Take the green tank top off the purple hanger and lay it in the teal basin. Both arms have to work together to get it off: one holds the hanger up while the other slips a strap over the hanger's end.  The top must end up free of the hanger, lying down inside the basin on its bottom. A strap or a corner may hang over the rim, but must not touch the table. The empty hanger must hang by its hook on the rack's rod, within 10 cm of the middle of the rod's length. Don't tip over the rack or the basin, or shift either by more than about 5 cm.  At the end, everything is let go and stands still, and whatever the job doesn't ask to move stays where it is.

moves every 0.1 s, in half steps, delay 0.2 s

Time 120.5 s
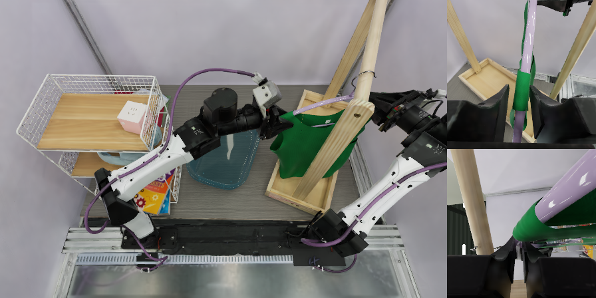C560 R586614352447504585492599491011 L546630346597501524524500403024

L500500500500500500490
L500500502500500500490
L500500502500500500495
L500500502500500500495
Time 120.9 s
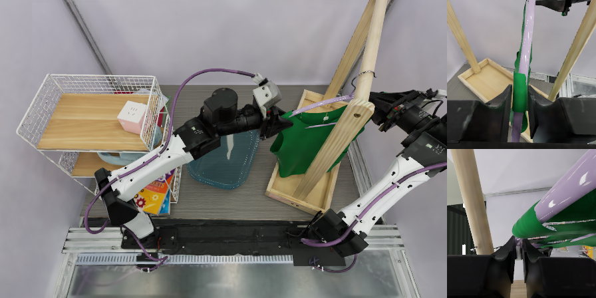C560 R586614352448504585492599491011 L546630346597501524524500403019

L500500502500500500495
L500500502500500500505
hold
hold
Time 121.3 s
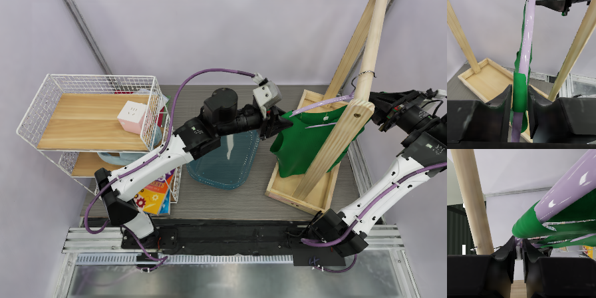C560 R586614352448504585492599491011 L546630346597501524524500403019

L490502500502500496500
R502500500 L480502500502500492500
R504500500 L458508497504500484500
R504500500500502500490 L436508489506500478500
L422516491506500472500
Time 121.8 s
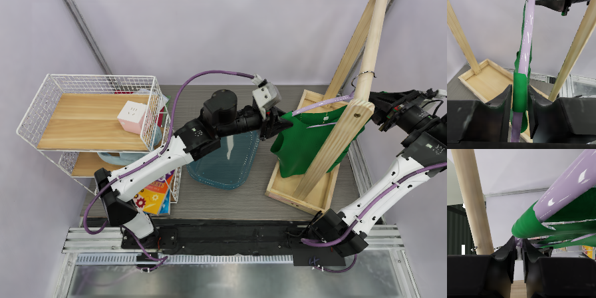C560 R586614353448504585493599491011 L546631345597499524524501403019

L420510491510498466500
R506500502 L426520497509496462500
R512502506 L430534503510492464500
R512504508 L442542507509492462500
